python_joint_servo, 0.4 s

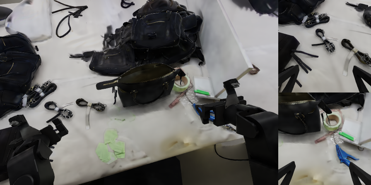R joints 17 16 -5 -128 -22 8 69, 413 -229 252, 65 18 -74, 26 -97 -1, 99. L joints -32 -1 21 124 10 18 -45, 321 385 203, 62 44 -65, 57 -82 -1, 99. Torso joints 0. Base. Camera 218 26 675, 49 2 -87, 3 -100 -1
right.servo_j([0.296, 0.277, -0.093, -2.237, -0.377, 0.142, 1.207])
right.gripper.move(0.099)
left.servo_j([-0.561, -0.013, 0.359, 2.171, 0.169, 0.319, -0.780])
left.gripper.move(0.099)
torso.move(0.000)
base.move(0.000, 0.000, 0.000)

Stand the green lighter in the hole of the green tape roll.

base.move(0.020, 0.002, -0.009)
